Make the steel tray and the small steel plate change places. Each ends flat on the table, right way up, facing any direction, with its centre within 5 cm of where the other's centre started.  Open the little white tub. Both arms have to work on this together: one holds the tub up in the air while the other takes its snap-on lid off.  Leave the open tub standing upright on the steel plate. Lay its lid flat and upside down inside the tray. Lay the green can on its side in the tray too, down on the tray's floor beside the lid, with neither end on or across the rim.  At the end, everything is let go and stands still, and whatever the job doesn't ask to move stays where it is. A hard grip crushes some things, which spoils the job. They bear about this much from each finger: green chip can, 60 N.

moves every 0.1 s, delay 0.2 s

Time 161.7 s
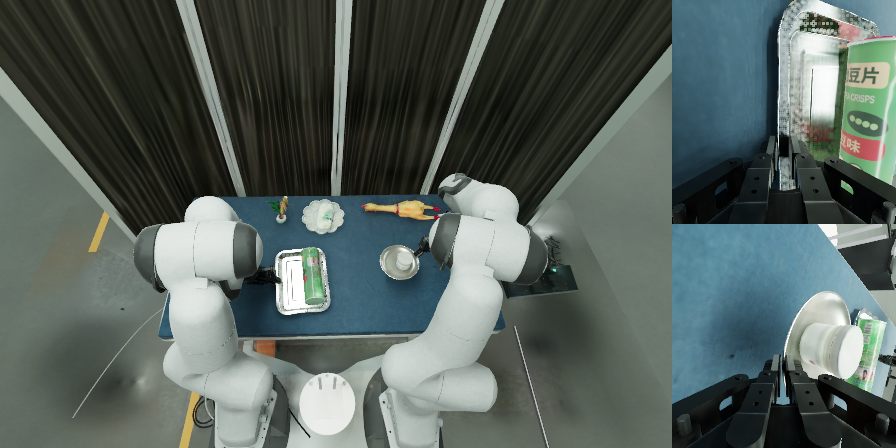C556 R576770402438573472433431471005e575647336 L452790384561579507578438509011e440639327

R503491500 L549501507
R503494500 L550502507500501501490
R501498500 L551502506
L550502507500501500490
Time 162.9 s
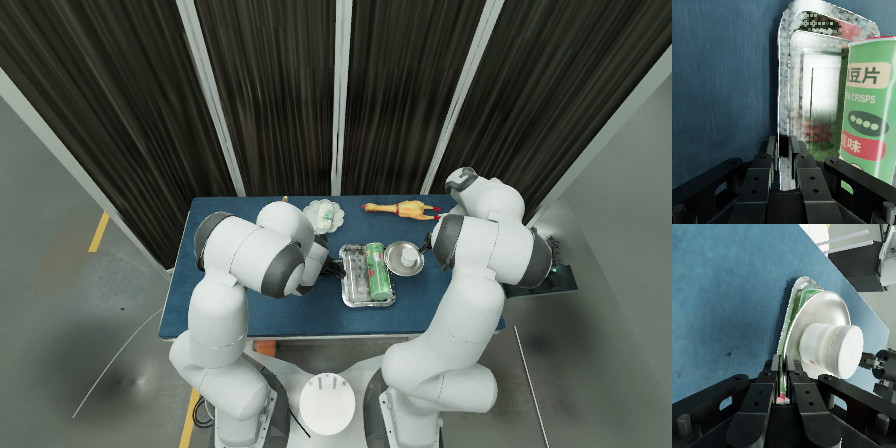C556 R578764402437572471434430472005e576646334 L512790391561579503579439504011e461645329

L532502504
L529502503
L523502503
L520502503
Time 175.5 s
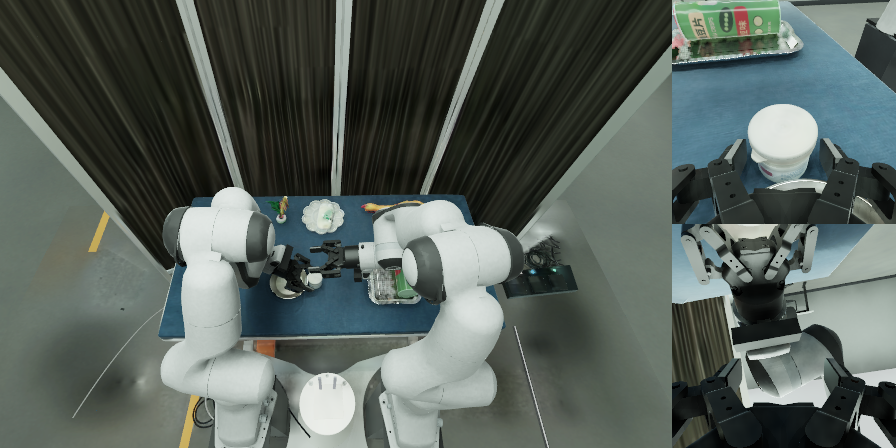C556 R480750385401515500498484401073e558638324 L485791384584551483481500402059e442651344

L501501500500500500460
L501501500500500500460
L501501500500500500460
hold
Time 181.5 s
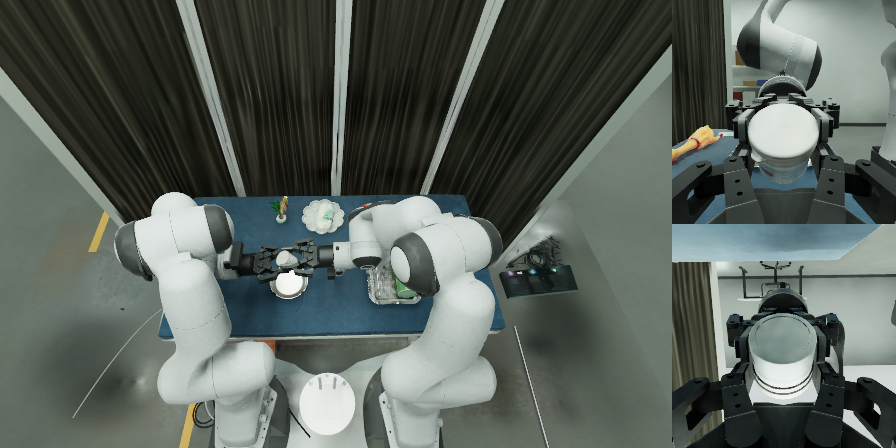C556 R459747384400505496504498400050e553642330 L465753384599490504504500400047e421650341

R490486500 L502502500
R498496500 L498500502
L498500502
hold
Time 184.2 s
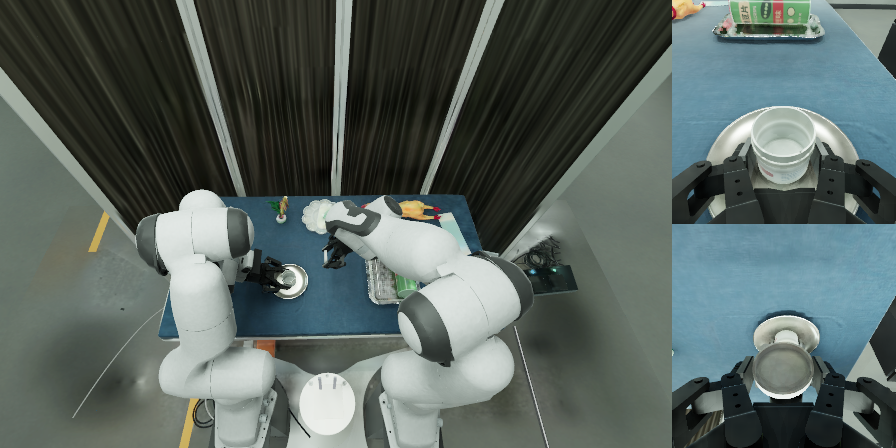C556 R496755389448586498503500400050e552631299 L462790385586551502503499400047e432648341

R537518505500500480490 L499502501
R536517505500500480490 L499501501500500501521
R535517506500500480490 L498501501500500501521
R536517506500500479490 L498501500500500501521
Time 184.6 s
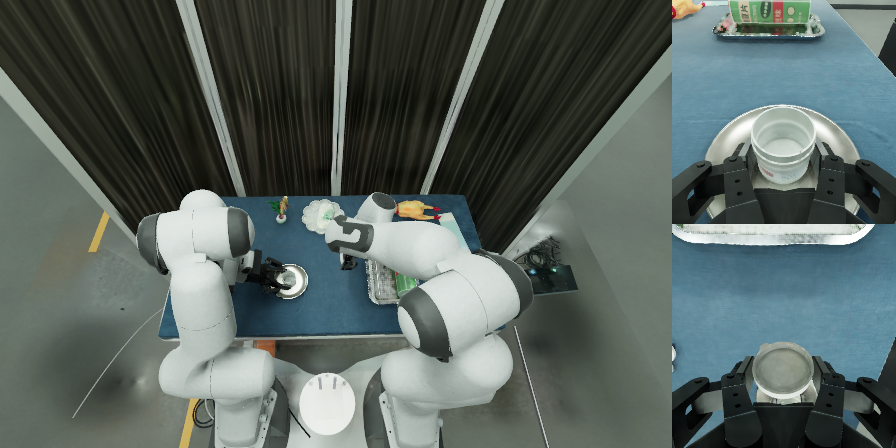C556 R511762390474597498504499400050e552632301 L462790385586551502503499400047e432649342

R536517507501500479490 L499501499500500500514
R536516507501500480490 L495498499500500500505
R535516507501500480490 L491495499
R534516507500500480490 L482486499
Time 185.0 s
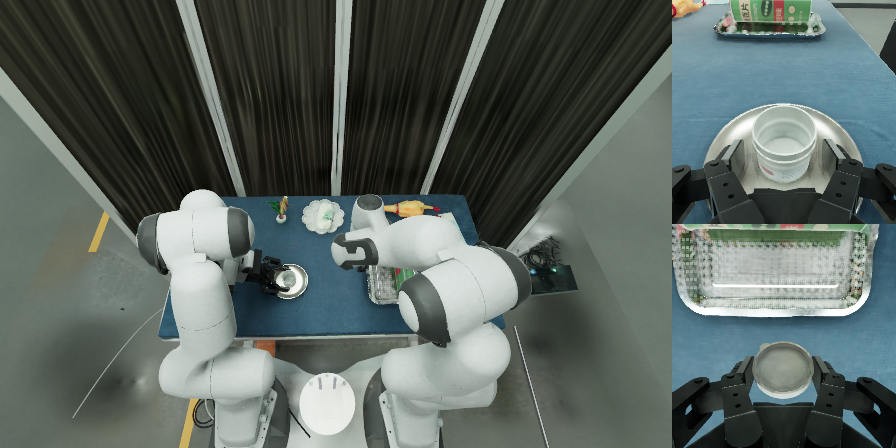C556 R525769392503600499504499400050e553633307 L462791385586551503503499400068e431648342

R532516508501500480490 L476479499
R527517506501500480490 L469472499
R522518504501500480490 L467469498
R515520504501500481490 L470468498
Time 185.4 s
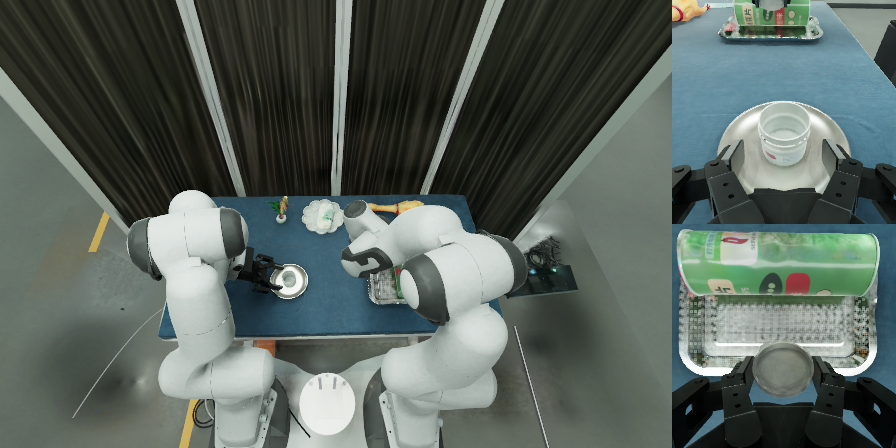C556 R539776394530595500504499400050e555635317 L454785385586551503504500400068e429646337

R513519505501500481490 L473469498
R510519504501500485490 L482478499
R508518504501499488490 L488486499
R505514504501499493490 L496495499
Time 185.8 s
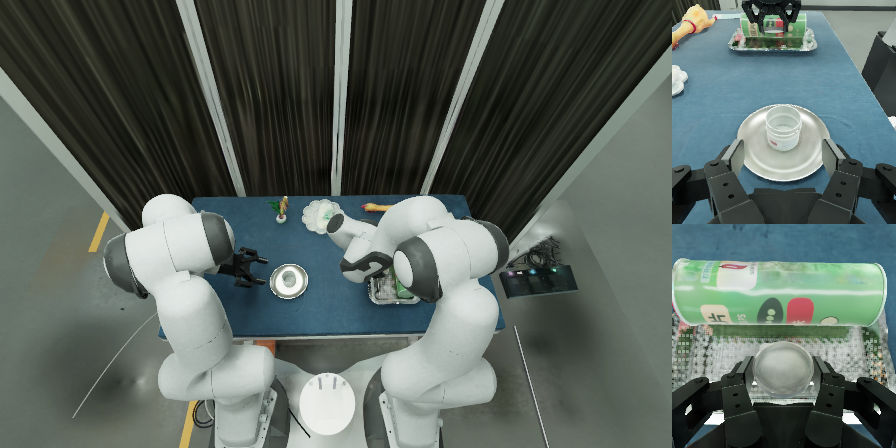C556 R546784394554584501503498400050e554641328 L443773385586551503504500400068e425640329

R503512503501500496490 L499499499
R500508503
R501505503
R501503502
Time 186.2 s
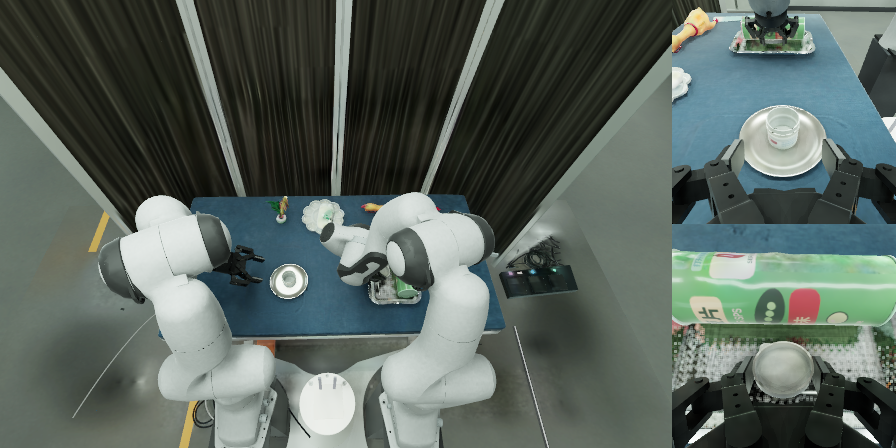C556 R548790395562579501504499400050e552646335 L441771384586551503503500400068e425639326

R500502502
R500501502501500500518
R499501502501500500518
R499500502501500500518
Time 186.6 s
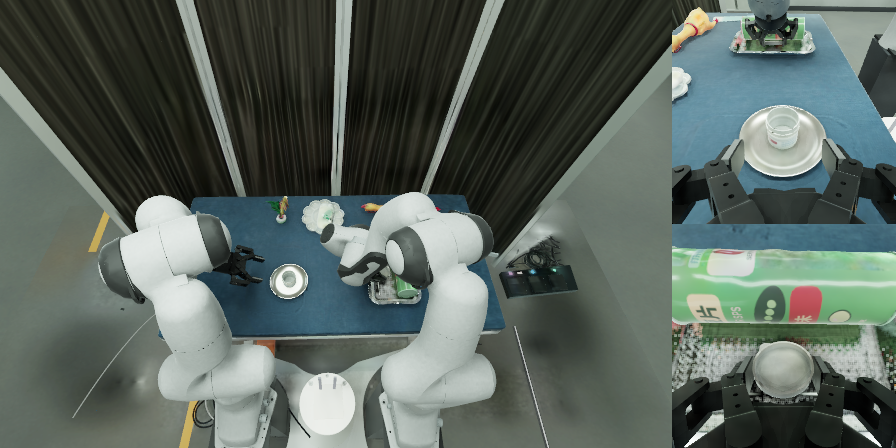C556 R548791395562579501504499400050e552646336 L441771384586551503503499400068e425639326

R499500502501499500512
R497495502
R495489501
R489473500
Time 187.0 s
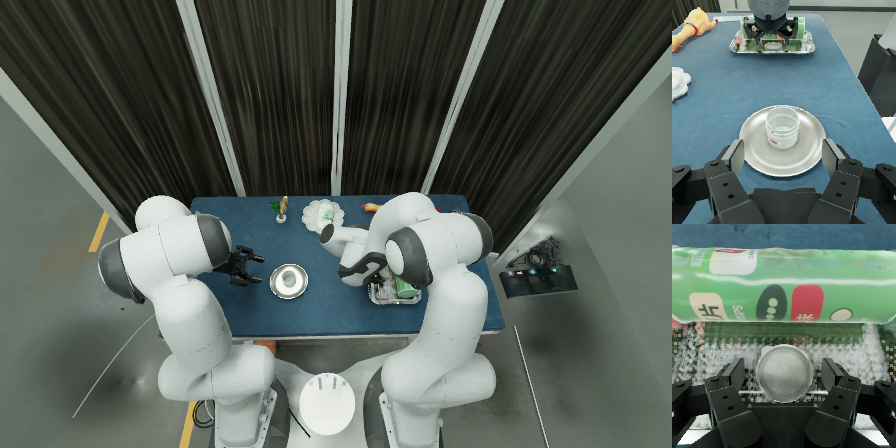C556 R547791395562579502504499400068e552646336 L441771384586551503503500400068e425639326

R485461498
R485452498
R488452497
R493465498
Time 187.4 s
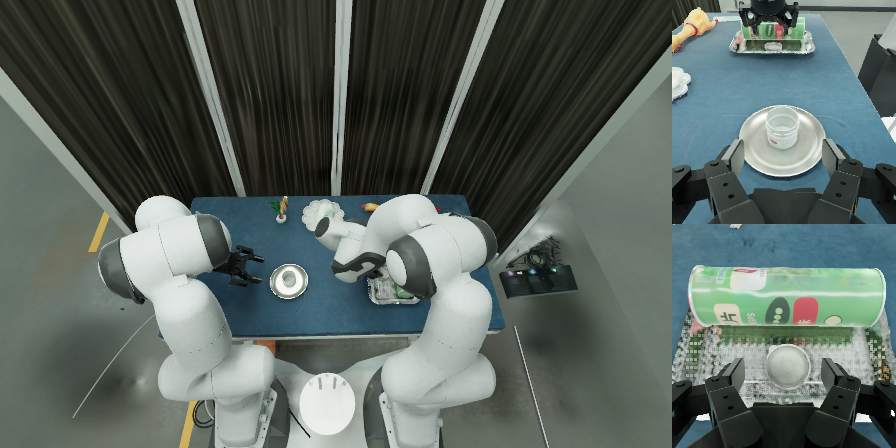C556 R543779396562579503505500400068e551642329 L441771384586551503503500400068e425639326

R495477498
R498493498
R499498499
hold
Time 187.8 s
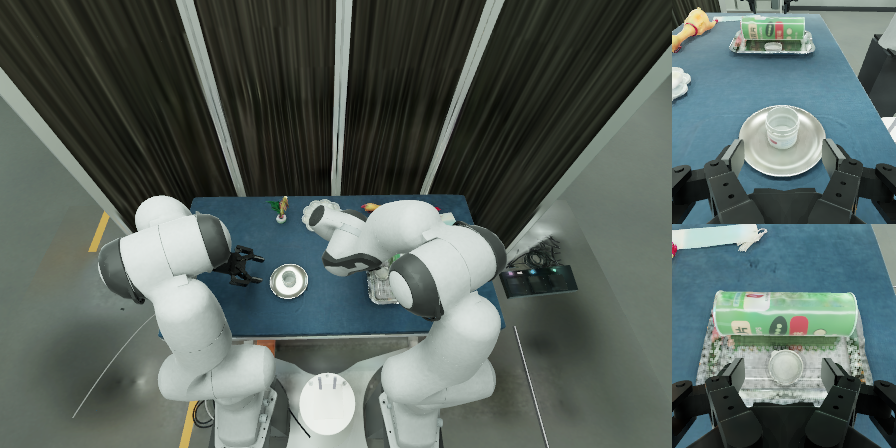C556 R540767396562579503504500400068e550637319 L441771384586551503503500400068e425639326

hold
hold
hold
hold
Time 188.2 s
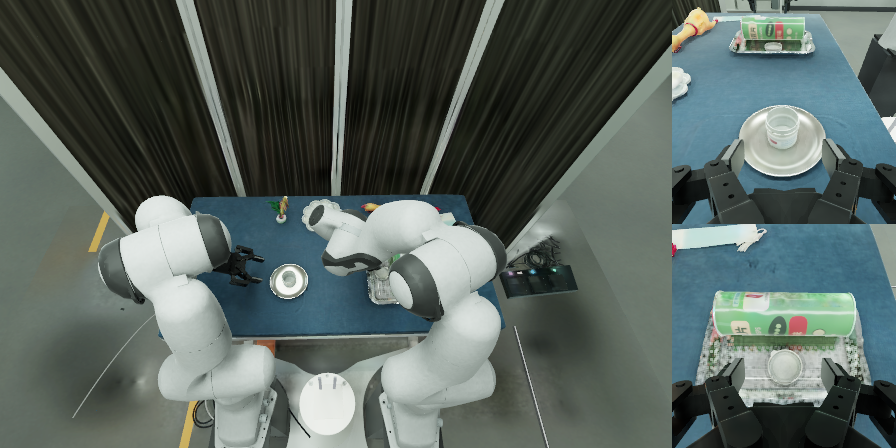C556 R540766395562579503504500400068e550637319 L441771384586551503503500400068e425639326

hold
hold
hold
hold
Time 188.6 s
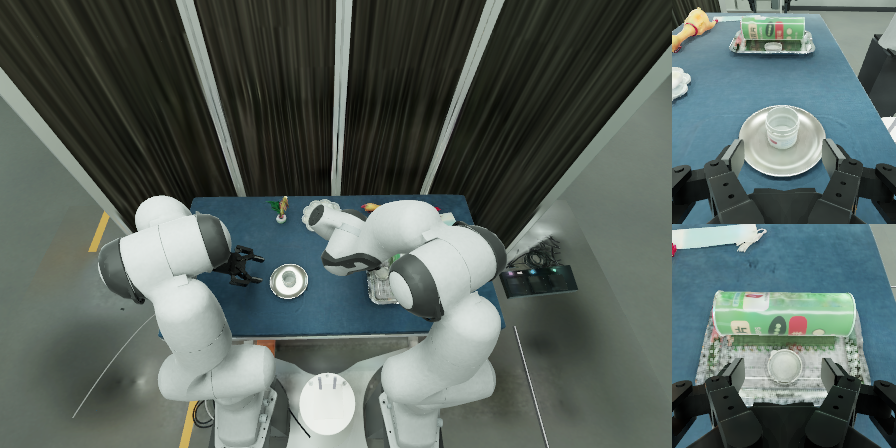C556 R540766395562579502504500400068e550637319 L441771384586551503503500400068e425639326

hold
hold
hold
hold
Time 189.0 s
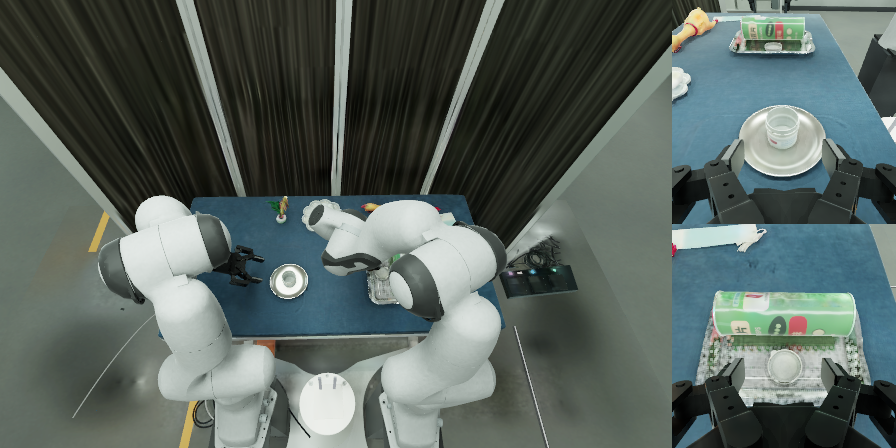C556 R540766395562579502504500400068e550637319 L441771384586551503503500400068e425639326

done
